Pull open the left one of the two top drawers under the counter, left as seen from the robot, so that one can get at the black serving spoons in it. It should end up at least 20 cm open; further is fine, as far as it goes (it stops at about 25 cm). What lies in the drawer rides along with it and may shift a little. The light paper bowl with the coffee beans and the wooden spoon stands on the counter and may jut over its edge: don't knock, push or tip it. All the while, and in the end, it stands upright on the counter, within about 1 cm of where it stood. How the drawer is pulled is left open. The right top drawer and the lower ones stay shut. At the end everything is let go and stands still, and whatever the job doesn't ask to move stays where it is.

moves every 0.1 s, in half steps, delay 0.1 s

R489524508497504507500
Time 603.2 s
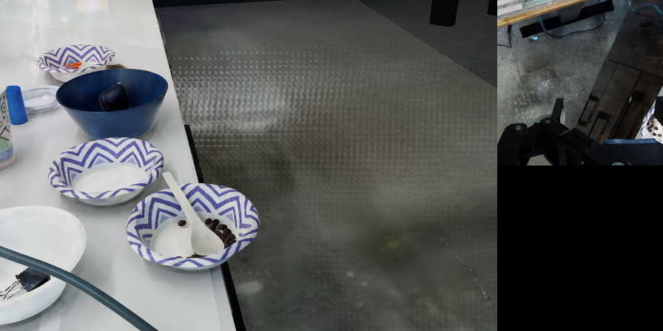C531 R553537370501599486421493440088e632463291

R477550516495506516500
R464574526492510523500
R458588528488512528500
R454592528490512530500
R462568520490508524500
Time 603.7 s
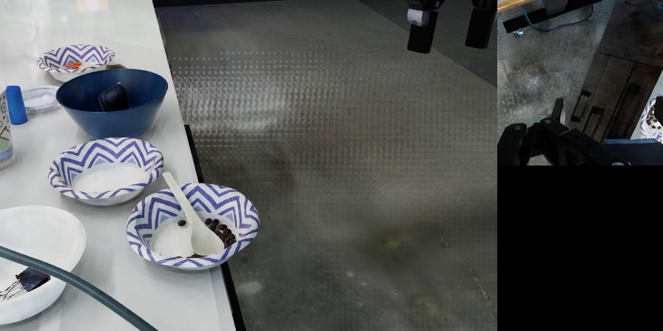C531 R549547374492598484419484444088e630461294

R461566521490508524500
R455566523492508526500
R450576526491510529500
R461564521492508523500
R462568523492508523500
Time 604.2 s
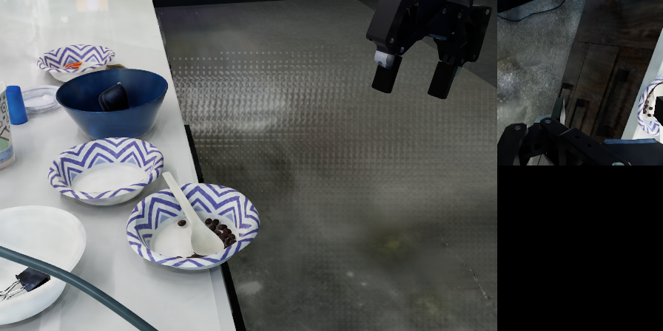C531 R543560378477595479419469450088e627457302

R457570526493510525500
R452578530491512529500
R463566524494508522500
R464570526492508520500
R461572531494510522500
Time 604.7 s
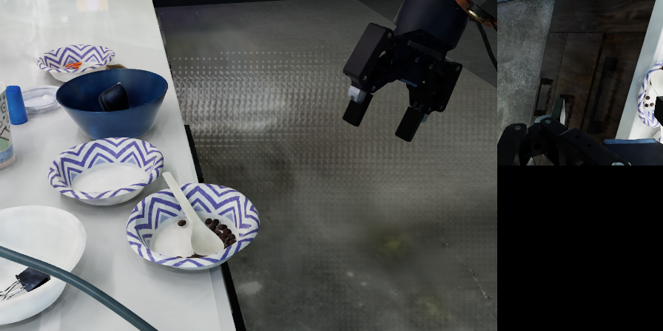C531 R536573381462589475422455457088e621453315

R456580534493512525500
R468568531496510518500
R468572538497508517500
R462572543498510518500
R455580550496510522500
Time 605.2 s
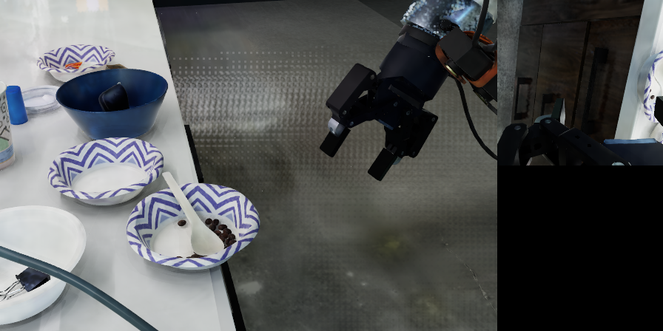C531 R529585383447580473427440466088e610451330

R467570546499508513500
R467574546499506513500
R458576545497506517500
R451582545496508522500
R464572543497506517500
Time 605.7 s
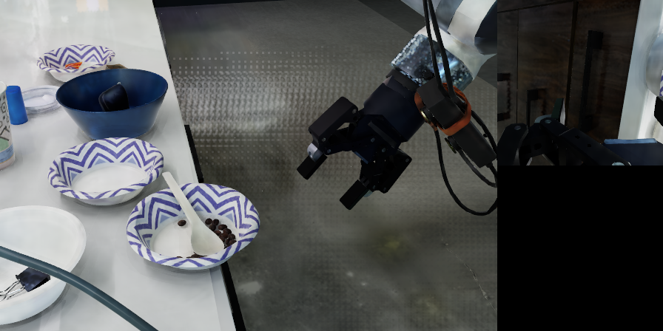C531 R522596387435571474434430473088e586453340

R463578544496506515500
R456580542496508518500
R446584542495510524500
R459572535497508520500
R456574532495508521500
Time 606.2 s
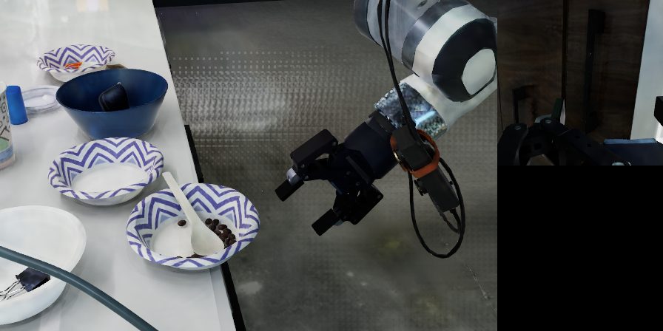C531 R514609391425562475442421480088e561464350

R448574530493510525500
R441570531493512527500
R436572527493510527500
R435568523494510526500
R441554518497508520500
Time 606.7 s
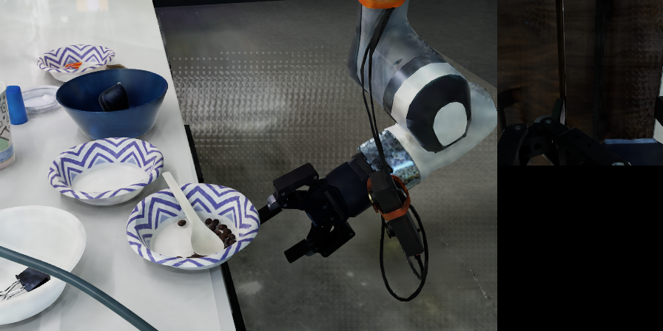C531 R505621393416549477452413488088e548478360

R445540513499506513500
R451526511501504509500
R453516510503502508500
R464508511502502506500
R470506509502502506500
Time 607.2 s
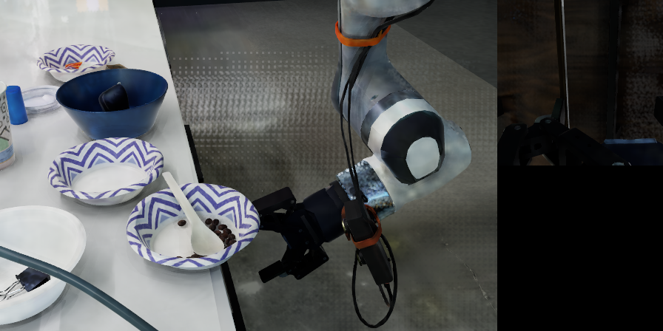C531 R497629392413544477457410491088e543488364

R475506510502504503500
R474508509
R474508509
R480508510
R480510510
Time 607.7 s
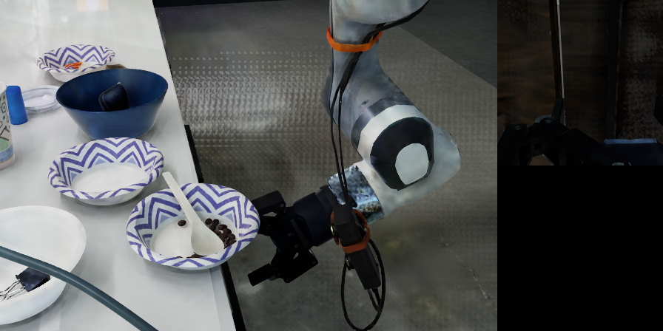C531 R493629392412543478458410491088e541489364

R479510508
R481510508
R486508508
R490506510
R493506510
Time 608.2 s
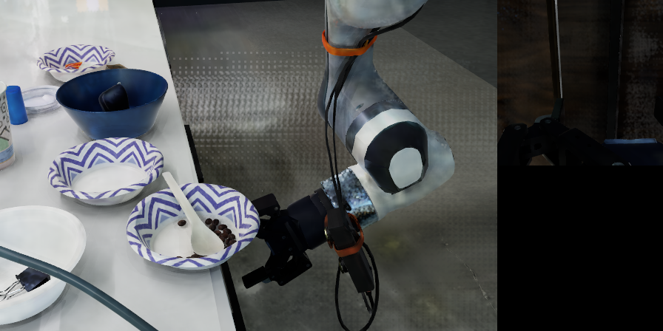C531 R491630391412542477459409491088e541490364

R491504511
R491504511
R494506509
R496504505
R498504501
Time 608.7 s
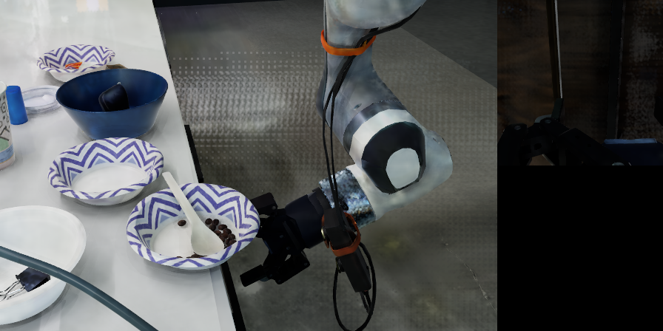C531 R490631393412542479459409491088e541490364

hold
hold
hold
hold
R494498499501500502480
R489496498501500502480
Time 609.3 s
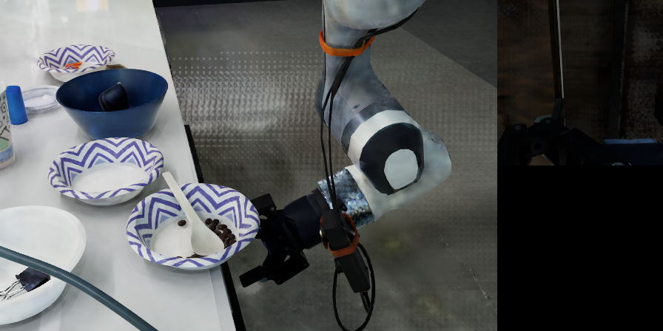C531 R490631393412543479458410490087e540491364

R490496497500500500460
R493496497500500500460
R496496498500500500460
R498496501500500500460
R498496501500500500460
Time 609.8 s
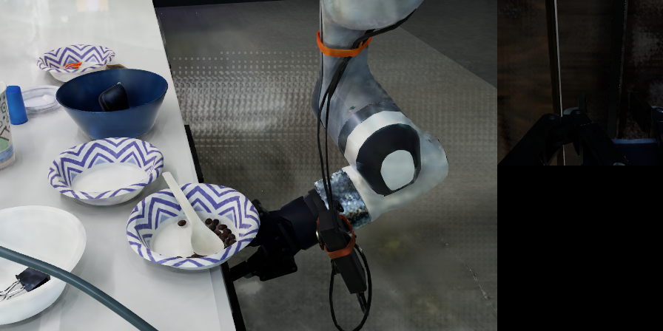C531 R489631392412543479458410490043e540491364

R500496500500500500461
R500496500498500501471
R500496500498500501480
R504502499499500498487
R504502499499500498487
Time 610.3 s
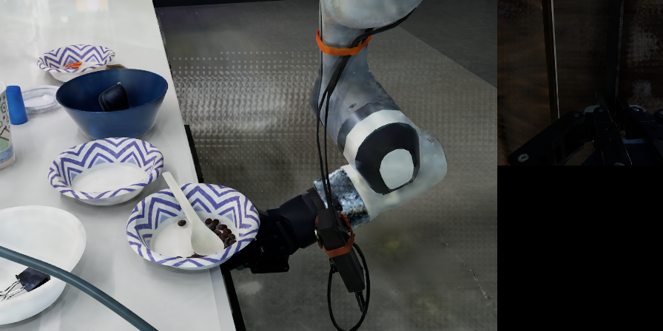C531 R488630393412542479459409490014e541490364

R504502499499500498487
R504502499
R504502499
R504502499
R504502499
R518502502
R532502507
R561502513
R591502520
R591502520
R605500523
R609500525
R612500525
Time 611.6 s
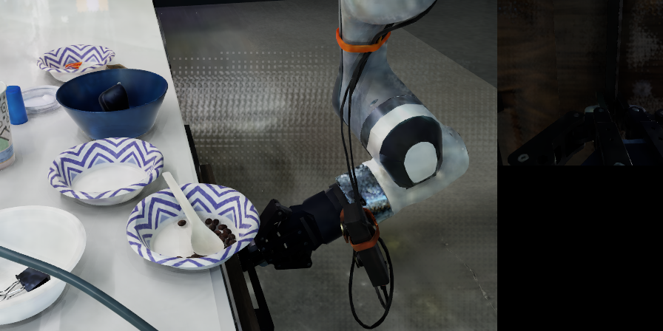C531 R499630395412543478458410491014e544490367

R615500526
R616500527
R616500527
R588500520
R588500520
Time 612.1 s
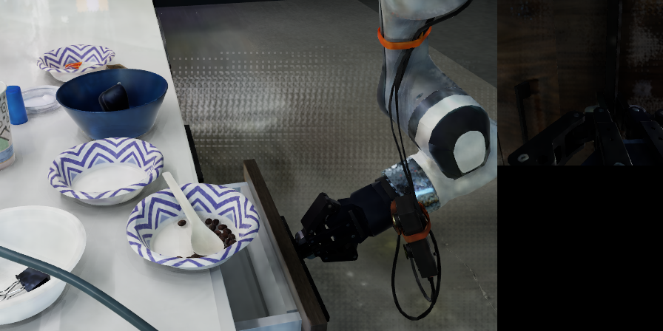C531 R517630399413544479457410491014e549491374

R590500521
R595498522
R577498518
R575498518
R569498517
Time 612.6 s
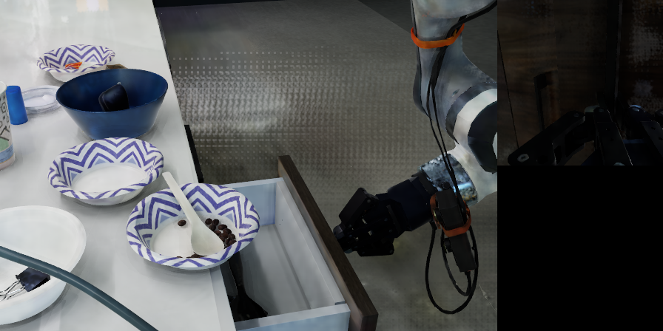C531 R531630402413544480457410491014e554492379

R563498516
R559498514
R547498510
R541498509
R536498509
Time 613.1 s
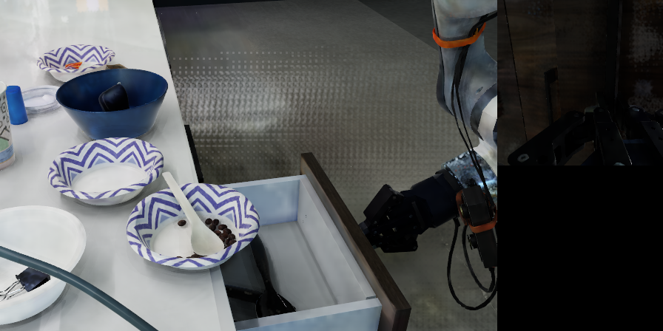C531 R540630405413544480457410491014e557494382

R533498508
R533498508
R533498508
R533498508
R533498508
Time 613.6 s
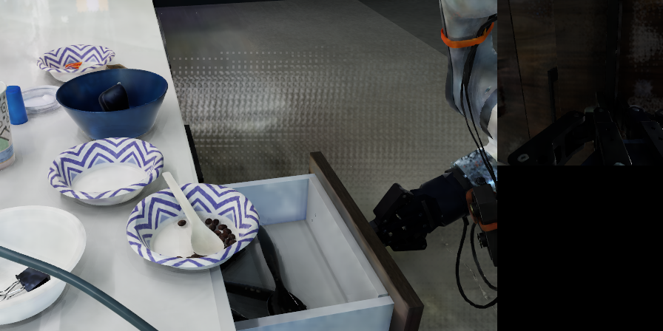C531 R543630405413544480457410491014e559495383

R526498506
R521498505
R515498504
R514498505
R512498503
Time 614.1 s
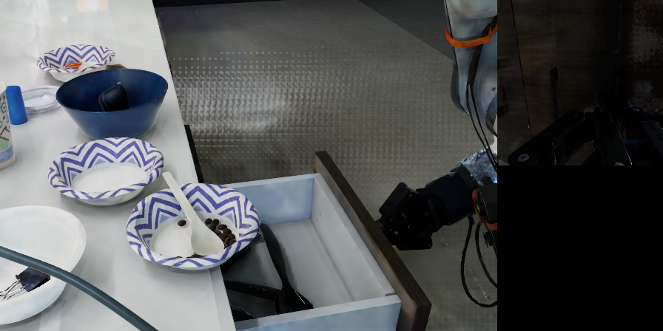C531 R545630406413544480457410491014e560495384

R512498503
R510498503
R510498503
R510498503501498504522
R510498503501498504522
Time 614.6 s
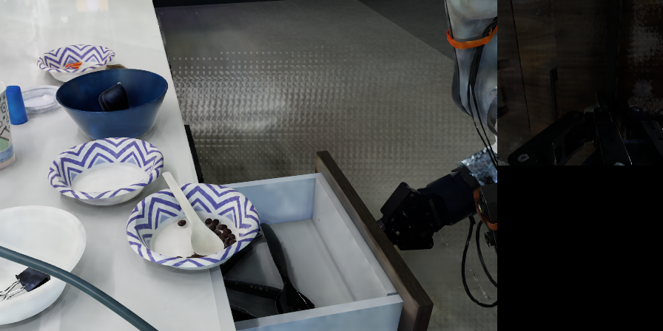C531 R546630406412544480457410491014e560496385

R510498503501498504521
R502494499501498504513
R493488497499498506500
R489488495
R490490497
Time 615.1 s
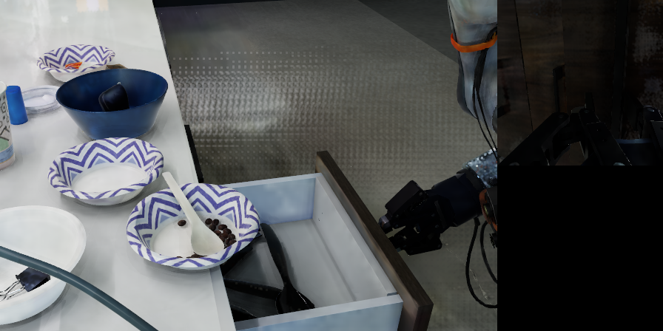C531 R548631407412543480458410491036e560498386

R493492497
R494496499
R496496498
R496496498
R496496498
R511484502500500500509
R526474506500500500509
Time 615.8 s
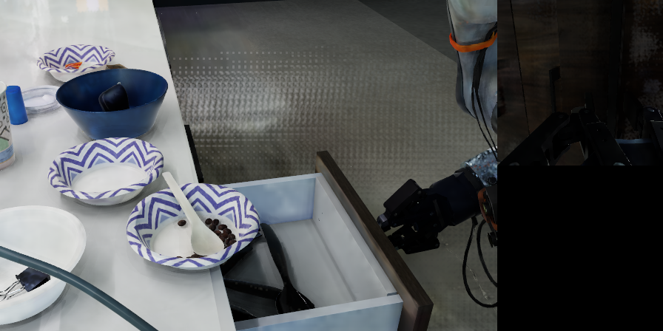C531 R547630406412542479459409491037e560497386

R549458514500502500533
R566444519501502502526
R567442521501504502540
R563444519501506502532
R539460513501506502524
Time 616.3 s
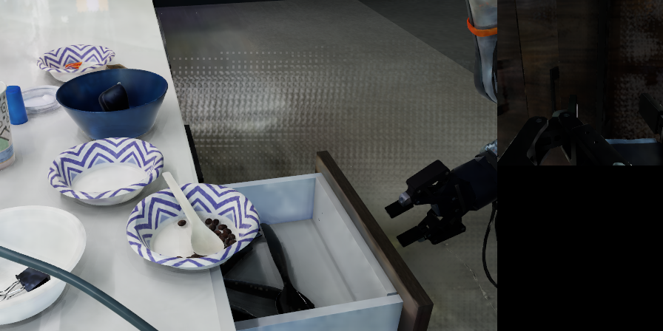C531 R556624408413543477458410489069e563494386

R519474506500504503515
R504486499498504501506
R498492497
R498494497
R498494497
R498494497
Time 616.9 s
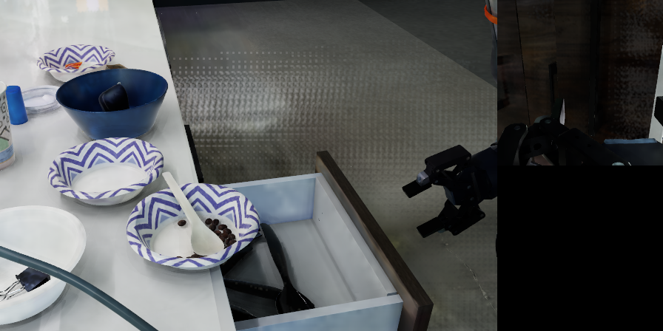C531 R560621410412543478459410489089e567492386

R497496500
hold
hold
hold
R501504502
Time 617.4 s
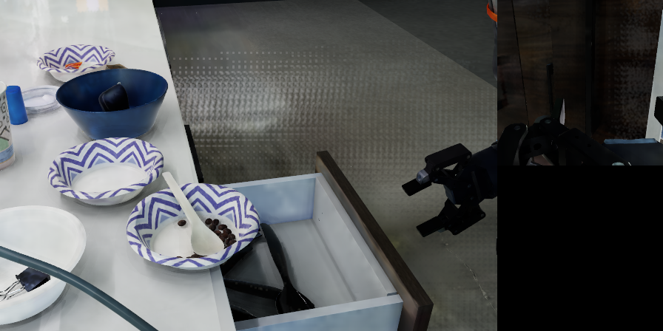C531 R560620409412542479459409490089e567491386

R501504502
R501504502
R501504502
R501504502
R504504502
R504504502
R502504503
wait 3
